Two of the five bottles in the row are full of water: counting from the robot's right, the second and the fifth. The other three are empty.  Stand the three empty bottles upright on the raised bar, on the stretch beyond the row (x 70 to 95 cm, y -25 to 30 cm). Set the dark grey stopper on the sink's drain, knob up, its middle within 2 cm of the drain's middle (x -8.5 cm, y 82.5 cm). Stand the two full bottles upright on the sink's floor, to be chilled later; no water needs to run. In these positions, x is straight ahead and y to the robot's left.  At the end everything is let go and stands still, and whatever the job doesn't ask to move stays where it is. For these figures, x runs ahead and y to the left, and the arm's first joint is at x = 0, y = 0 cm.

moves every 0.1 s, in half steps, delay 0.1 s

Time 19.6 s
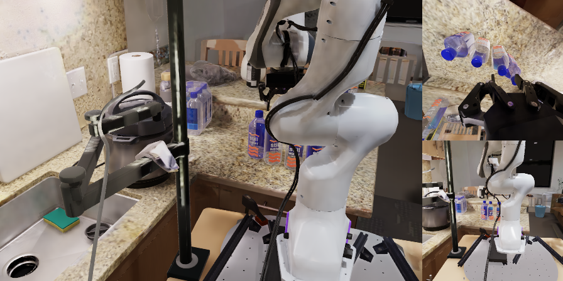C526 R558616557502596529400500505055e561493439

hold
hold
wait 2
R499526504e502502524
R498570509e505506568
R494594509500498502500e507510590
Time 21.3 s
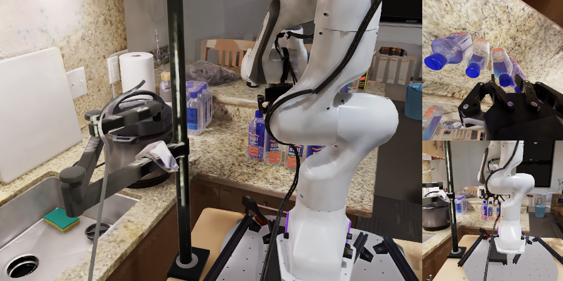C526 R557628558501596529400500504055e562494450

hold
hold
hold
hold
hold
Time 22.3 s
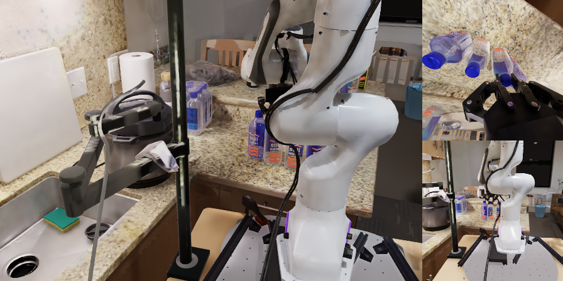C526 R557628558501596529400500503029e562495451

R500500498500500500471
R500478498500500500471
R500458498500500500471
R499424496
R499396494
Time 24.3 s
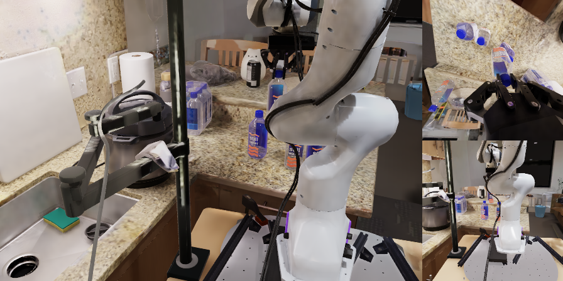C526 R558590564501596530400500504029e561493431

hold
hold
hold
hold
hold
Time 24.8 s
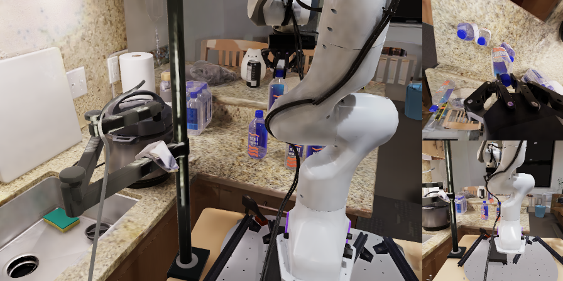C526 R559590564502596529400500504029e561493431

hold
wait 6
R512494518
R521490539
R527488568
R529490588498500500490
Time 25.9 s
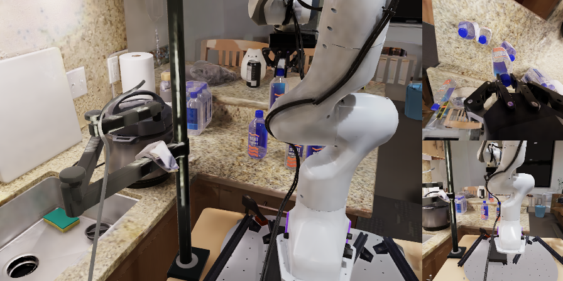C526 R560588566502595530400501505029e561493433

R526494595
R517500603498500500490
R512504608
R507504613
R506504586
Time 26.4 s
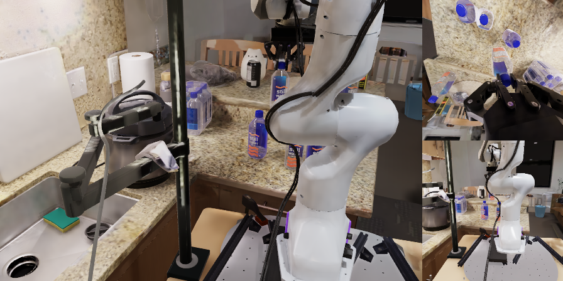C526 R563587582502595530400500506029e563494446

R502504587
R501504591
R499504602
R497504582
R492508587
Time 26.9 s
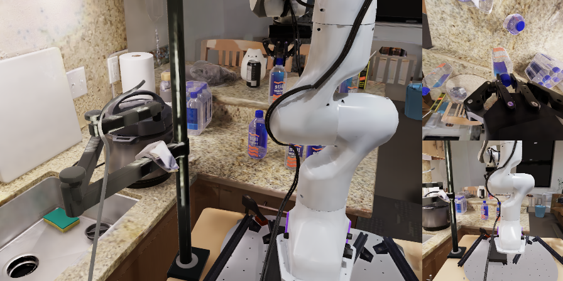C526 R564587598502595530400501506029e564498462

R489508592
R485506603
R485504584
R486508590
R485508594
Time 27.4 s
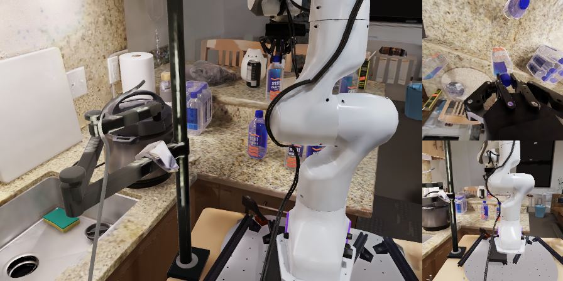C526 R563588612503596530400501506029e565504475

R485508605
R486506586
R486510590
R485512596
R485512605
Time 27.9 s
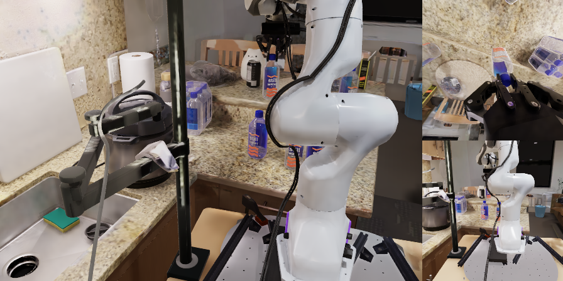C526 R561590626503596529400501506029e565512487

R487510586
R489516583
R490518577
R491516573
R492514569
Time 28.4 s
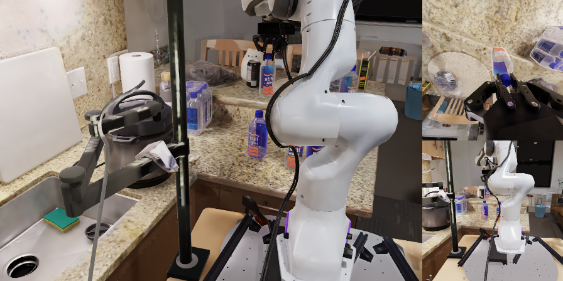C526 R559593638503596529400501506029e564523498

R493512558
R495514548
R497514539
R498514533
R499514529
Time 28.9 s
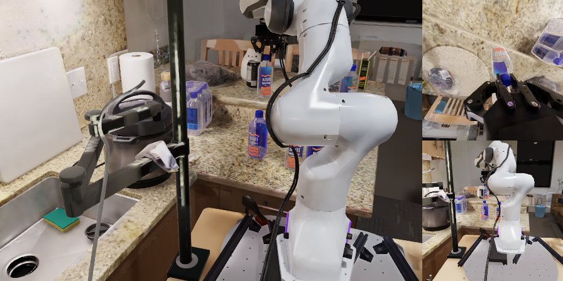C526 R558595645503596529400501506029e564532505

R498514525
R498516523
R499512518
R499506514
R500502512
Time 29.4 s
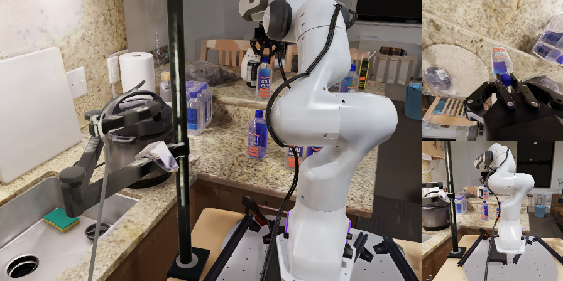C526 R558598647503596529400501506029e563536507

R502498510
R501498508
R501500508
R501502506
R501502504
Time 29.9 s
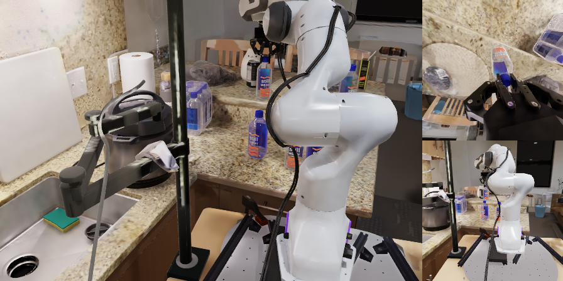C526 R558598648503596529400501506029e563538508

hold
hold
hold
hold
hold
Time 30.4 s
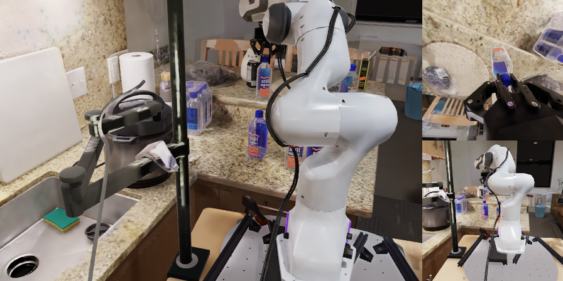C526 R558598648503596529400501506029e563538509

R500500498498500502526
R500502498498500502526
R500500500500500502526
R498500500500500502519
R497478494500500502510
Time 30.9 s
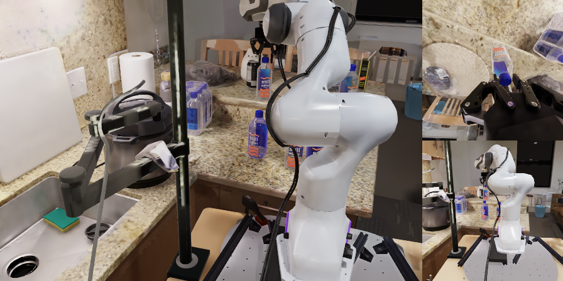C526 R559598648503596529400501506049e563538508

R496456489
R498444470
R501436451
R506452422
R511472394
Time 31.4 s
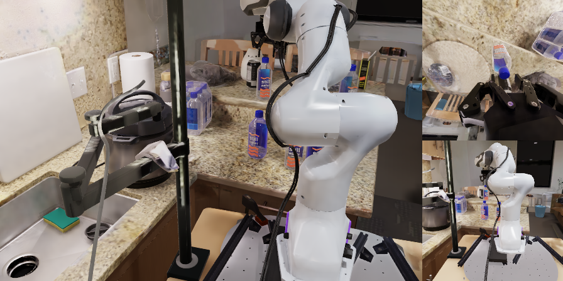C526 R559590646503595530400501506055e564533505

R508490403
R509508395
R507520387
R508528379
R511530372500500502500
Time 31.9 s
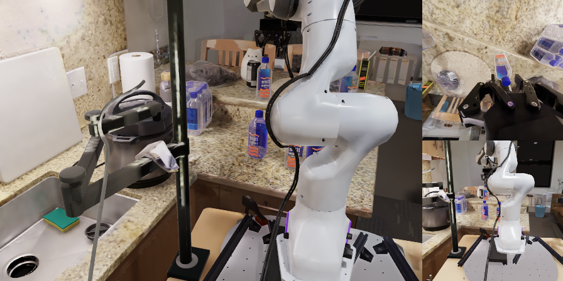C526 R562590633503596529400501507055e565519494

R512528366
R513528363
R508518391
R508520391
R508522391504500501500
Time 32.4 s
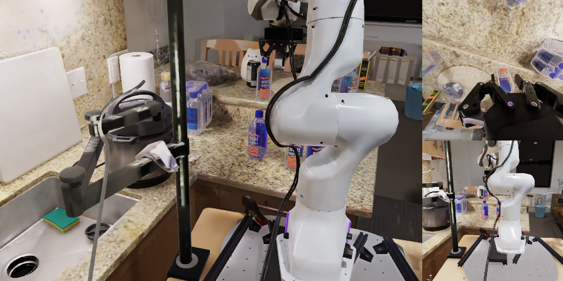C526 R564594618503596527400500509055e566508483

R511526382
R508520403
R510520399
R511520394
R513526386504500499500
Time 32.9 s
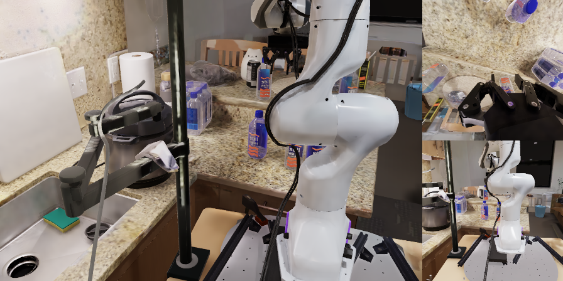C526 R566599603503596527401500510055e565502472

R511518404
R510518402
R512520398
R514526390506500501500
R513520406
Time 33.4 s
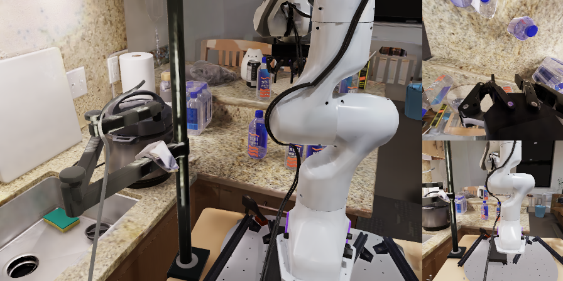C526 R568604589503596527401500511055e565498462

R515520404
R516520399506500499500
R518524389
R513518408
R515518404506500499500
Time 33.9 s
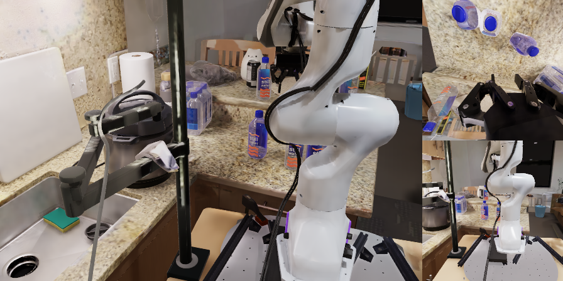C526 R571609575504596527401500512055e564495453

R516520401
R517522395506500499500
R516518410
R513514416
R512512424506500501500
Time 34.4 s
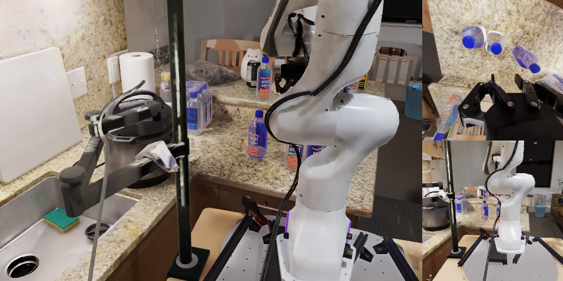C526 R573613564504596526401501514055e563494445

R512512431
R511510439506500499500
R508508446506500499500
R507506452506498499500
R508506456506498499500
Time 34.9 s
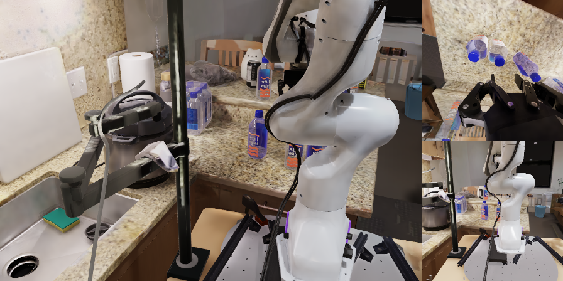C526 R574615556504596526401500515055e563493439

R509504460506498499500
R509506462506498499500
R509506462506498499500
R508504466506498499500
R505502473506498499500
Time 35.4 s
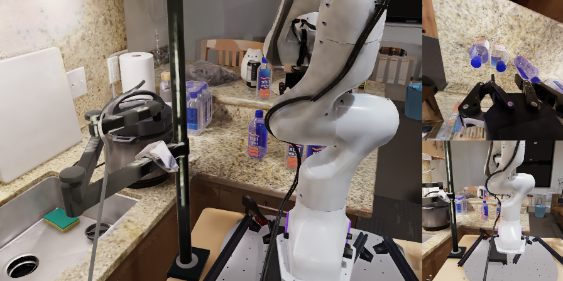C526 R574616552504596526401500515055e563493436

R506500477506498499500
R504498479506498499500
R505500481506498499500
R505500481506498499500
R505500481
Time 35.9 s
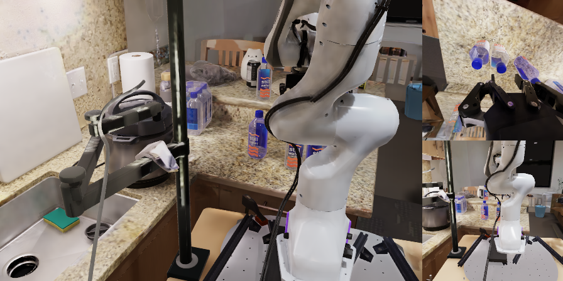C526 R575617550504596527401500515055e562493434

R503498485
R501498492
hold
hold
R501502504
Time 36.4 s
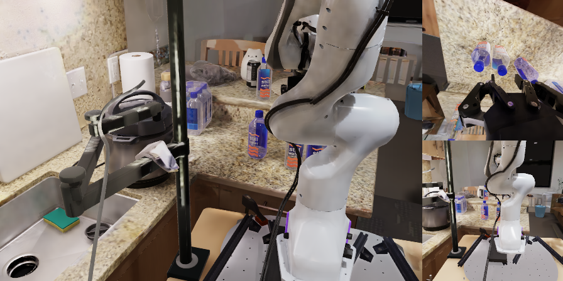C526 R575616548505596529401501514055e562493432

R501502506
R501502506
R501502506
R501502506
R501502504
R501502506
R501502504
R501526508e505498529
R501570508e510500573
R501592506e513502591
R500580500e510502577
R500552498
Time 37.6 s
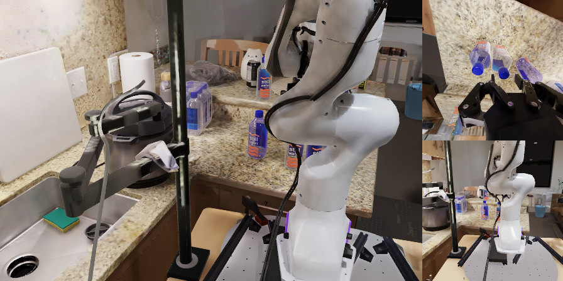C526 R576625549505596529401501514055e563493438

R498522498
hold
R498494500
R498494498
R498494498
R498496498
R498496498
R498496498
R497496496
R497498496
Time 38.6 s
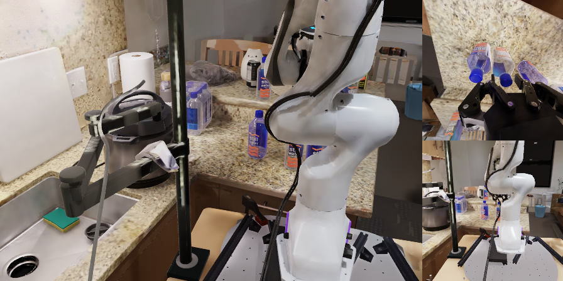C526 R576628549505596529401501514055e564493444

R497500496
R497502494
R497502494
R497502494500500502460
R497502496500500502460
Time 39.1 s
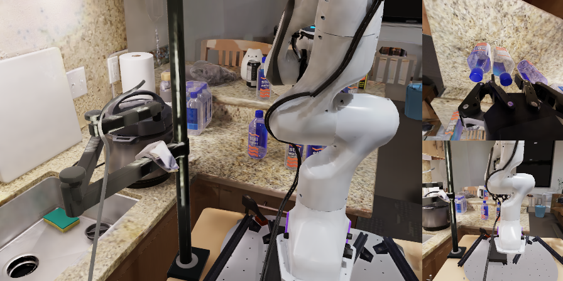C526 R576628549504596529401500514053e564493444

R497502496500500500460
R500500498500500500460
R502500500500502500467
R502500500500502500472
R502480502500502500472
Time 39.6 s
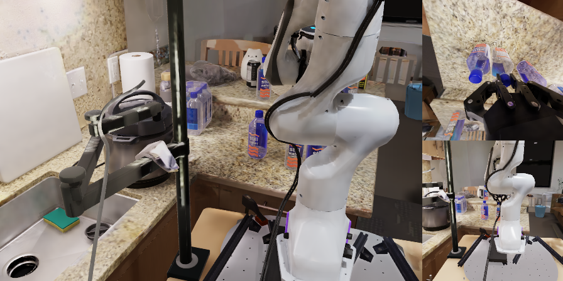C526 R575628549504596529401500514029e563493442

R502458500500502500472
R500426500
R500398498
R500374500
R502358500
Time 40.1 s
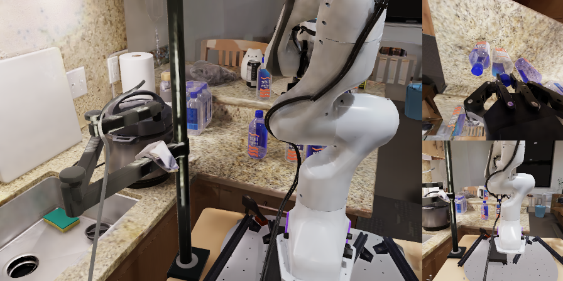C526 R575617549504595530401499514029e562493433

R504366501
R506378501
R514392522
R520400543
R520432541495502497490
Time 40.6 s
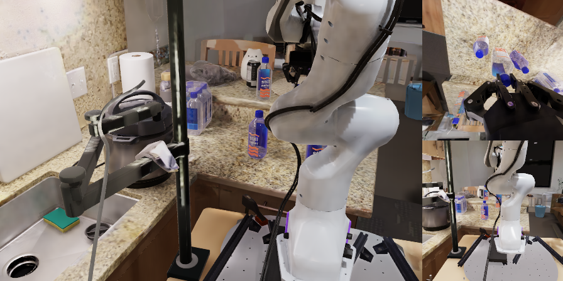C526 R574596550503595531401498513029e561495419

R520462533493502497490
R518490519493502495490
R517504513493502495490
R516506511493502495490
R516504511493502495490
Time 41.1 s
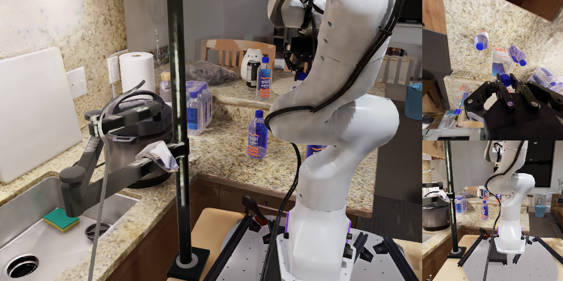C526 R575589554502595532401498513029e561495419

R514502510493502497490
R512500508
R507500505
hold
hold
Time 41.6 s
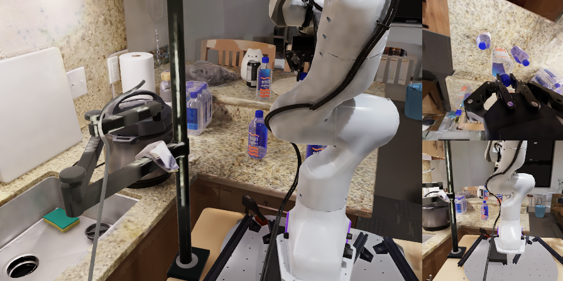C526 R577589555504596528401500514029e561494423

R497500496
R497498496
R497498496
R497498496
R497498496
R497498496
R497498496
R497498496
R498498502e498500498
R499492516e500498512
R501486538e504496534
R503478569e507494562
R504476599e514492595
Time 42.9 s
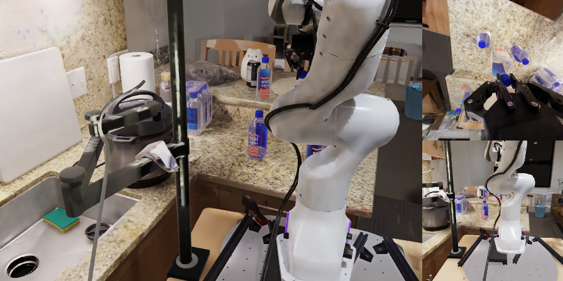C526 R577587558504595530401500514029e561494426

R506478629498498498490e518494627
R506484653e520500653
R504492672e524508673
R504502686e525522687
R504512695e526536695
